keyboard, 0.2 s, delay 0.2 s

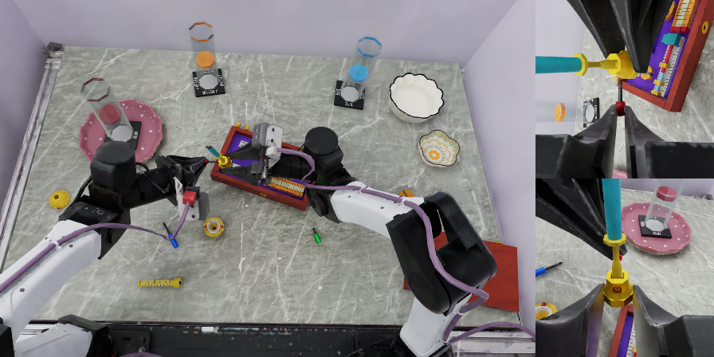R -45 700 336, -99 4 11, 10 -16 98, 26. L -99 696 331, 83 34 45, 6 75 -66, 8. Camera 851, 4 92 40, 100 -5 0

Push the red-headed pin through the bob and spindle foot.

R> d1 x15 L> r2 w2 x8
